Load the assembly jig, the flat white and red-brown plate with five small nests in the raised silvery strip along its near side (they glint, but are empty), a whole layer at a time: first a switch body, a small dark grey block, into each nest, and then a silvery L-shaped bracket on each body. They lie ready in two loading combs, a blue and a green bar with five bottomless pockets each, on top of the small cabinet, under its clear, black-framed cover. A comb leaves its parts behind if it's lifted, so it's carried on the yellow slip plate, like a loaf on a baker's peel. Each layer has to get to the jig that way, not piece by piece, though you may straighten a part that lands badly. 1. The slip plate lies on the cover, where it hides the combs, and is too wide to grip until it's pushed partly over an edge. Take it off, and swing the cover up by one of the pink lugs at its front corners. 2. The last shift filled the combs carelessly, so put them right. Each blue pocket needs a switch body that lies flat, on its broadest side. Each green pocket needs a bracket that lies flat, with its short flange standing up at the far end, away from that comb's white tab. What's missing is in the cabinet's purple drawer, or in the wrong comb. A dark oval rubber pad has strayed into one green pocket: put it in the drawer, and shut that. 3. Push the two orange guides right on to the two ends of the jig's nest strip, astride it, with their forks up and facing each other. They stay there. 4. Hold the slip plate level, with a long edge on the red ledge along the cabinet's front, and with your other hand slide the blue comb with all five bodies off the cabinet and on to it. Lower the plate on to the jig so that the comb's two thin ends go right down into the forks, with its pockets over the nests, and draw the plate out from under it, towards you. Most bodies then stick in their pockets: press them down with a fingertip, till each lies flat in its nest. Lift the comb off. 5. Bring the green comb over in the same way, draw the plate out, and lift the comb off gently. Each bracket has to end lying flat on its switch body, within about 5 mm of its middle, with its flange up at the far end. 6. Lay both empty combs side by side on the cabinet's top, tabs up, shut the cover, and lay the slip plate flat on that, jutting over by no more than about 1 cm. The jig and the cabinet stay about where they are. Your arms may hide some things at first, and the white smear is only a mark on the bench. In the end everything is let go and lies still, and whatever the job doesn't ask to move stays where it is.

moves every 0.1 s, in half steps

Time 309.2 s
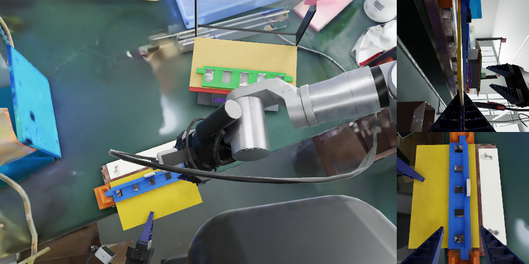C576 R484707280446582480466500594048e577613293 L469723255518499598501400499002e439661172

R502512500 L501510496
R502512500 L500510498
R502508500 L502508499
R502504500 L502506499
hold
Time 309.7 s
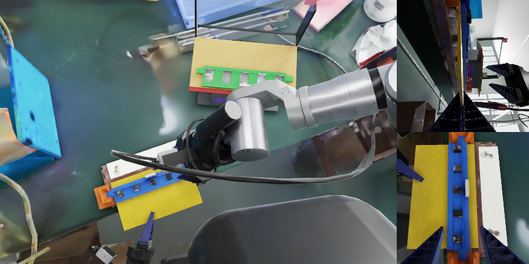C576 R484709280446582481466500594048e577614293 L469724255518500598501400499002e440662173

hold
hold
L502500492
L505500487
L508502475
L512504466
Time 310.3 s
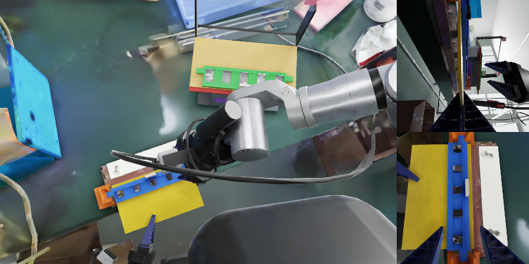C576 R484709280446582480466500594048e577614293 L470724252518499598500400499002e441662173

L513504462
L513504462
L511502463
L510502467
L508504473
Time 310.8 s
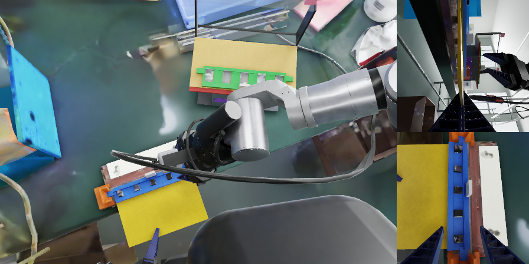C576 R484709280446582480466500594048e577614293 L473724244518499598500400499002e444661170

L506504485
L503504486
L503502486e513496489
L504502484e515496487
L497504485
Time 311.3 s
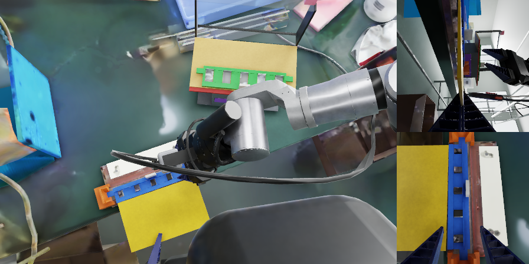C576 R484709280446582480466500594048e577614293 L474724241518499598500400499002e446661169

L499504485
L503504486
L502504490
L502502492
L501502496
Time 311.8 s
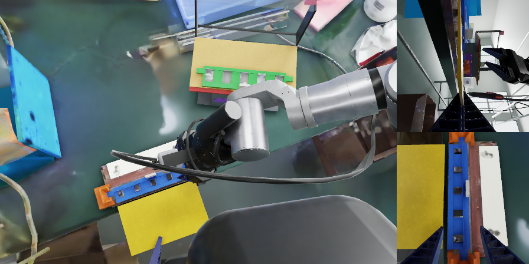C576 R484709280446582480466500594048e576614293 L474724240518499598500400499002e447661169

L501502496
L501502496
L501502496
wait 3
R472508487500508500485
R447516473500514502485
R435516462501512504490
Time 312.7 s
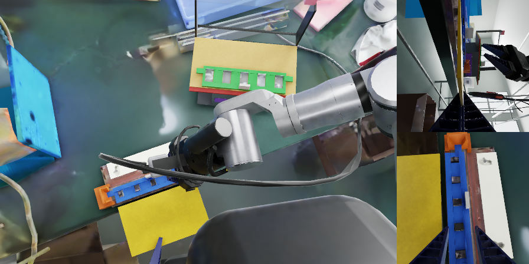C576 R477711277444581484473500596034e571617292 L475724239518500598500400499002e447661168

R462510479500508502500
R460508478500510502483
R445512479501514502483e469552485
R433514460499514506490e460562478
R457508480497510503500
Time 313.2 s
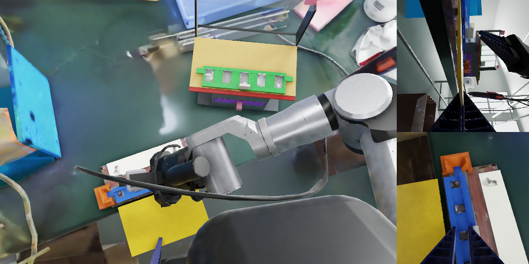C576 R465715270441580490483500599017e562628289 L475724239518500598500400500002e447661168

R459510480498508501483
R445514481501514502483
R432516466499516504494
R461510483499510504500
R463516493
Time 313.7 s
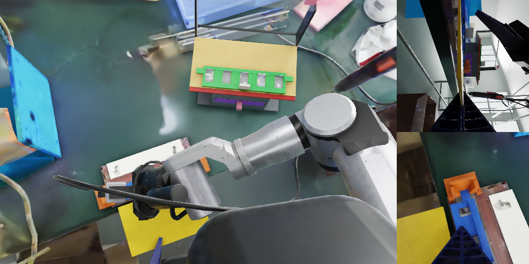C576 R454718265439579496492500600000e553636284 L475724239518500598500400500002e447661168

R449530498
R463528493
R493524503
R503518503
R499512498
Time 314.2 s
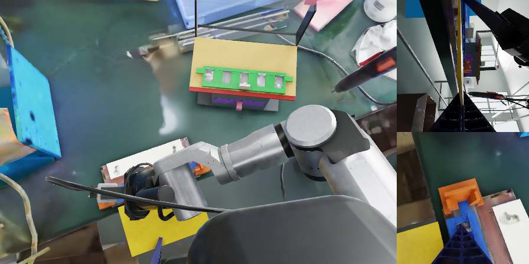C576 R448724265438578496493500600000e548639281 L475724239518500598500400500002e447661168

R498506500
R502506500
R504492501
R502478500
R528480511
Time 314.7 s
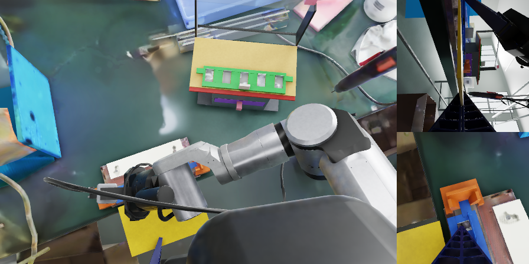C576 R449722265438579496493500600000e549638282 L475724239518500598500400500002e447661168

R553488520
R568500526
R539508507
R512514501
R499514496
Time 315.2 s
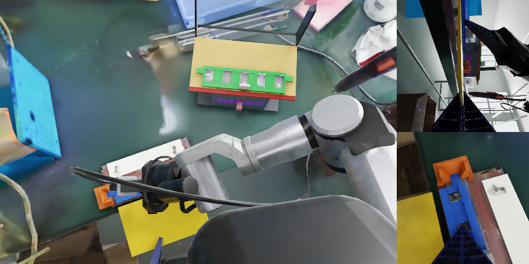C576 R459723268438579496493500600000e558637284 L475724239518500598500400500002e447661168

R498512500
R498506500
hold
R500488498
R500474498
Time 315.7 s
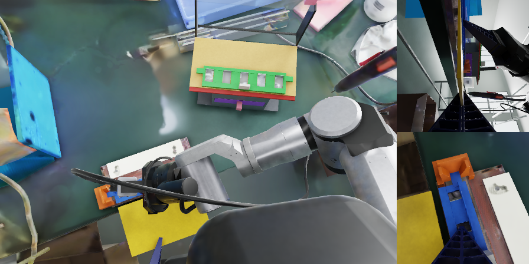C576 R459723268439579496493500600000e559637284 L475724239518500598500400500002e447661168

R526478510
R552488522
R568500526e568494508
R539508509e539506499
R510514502
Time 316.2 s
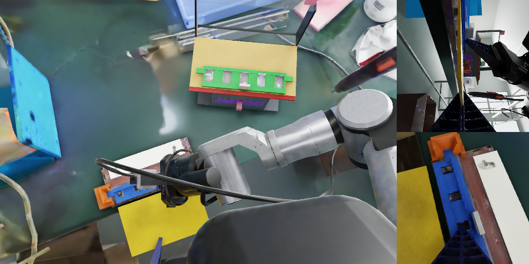C576 R470722272439579496493500600000e569635286 L475724239518500598500400500002e447661168

R496512499
R500512500
R500506500
hold
R500486500
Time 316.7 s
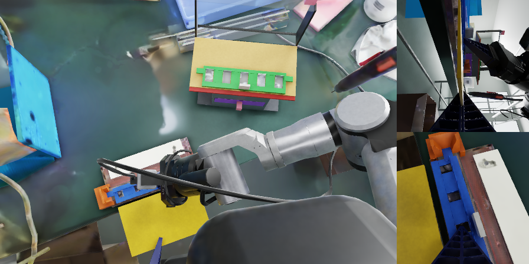C576 R469724272438579496493500600000e569636286 L475724239518500598500400500002e447661168

R500474498
R526478510
R552490522
R567500528
R539506509
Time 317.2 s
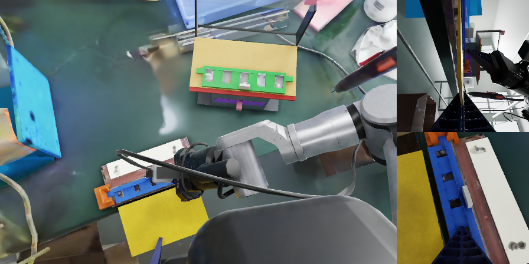C576 R479721276438579496493499600000e577632287 L475724239518500598500400500002e447661168

R512514501
R499514498
R500512502
R500506500
hold
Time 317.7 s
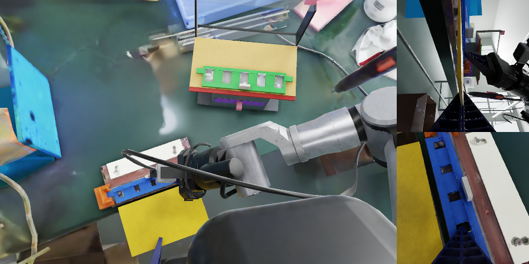C576 R480724276438579496493500600000e578633286 L475724239518500598500400500002e447661168

R498488500
R498474500
R526478510
R554488523
R570500526
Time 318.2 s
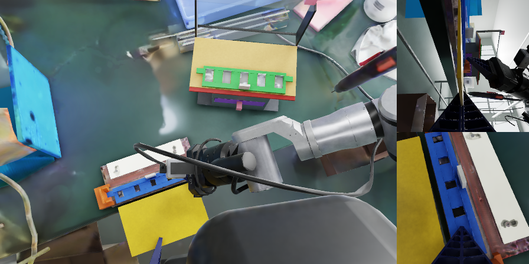C576 R487721278438579496493500600000e583630287 L475724239518500598500400500002e447661168

R538506513
R511514505
R498514500
R500512500
R500506500
